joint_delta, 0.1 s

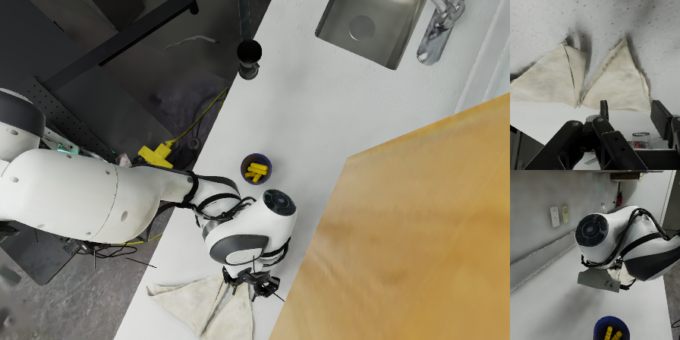R joints 38 29 -12 -106 -49 122 127, 626 144 76, 30 -64 -70, 92 40 3, 47. Camera 480 344 966, -5 5 -100, 74 68 0

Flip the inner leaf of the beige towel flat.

R496523503526521489485499
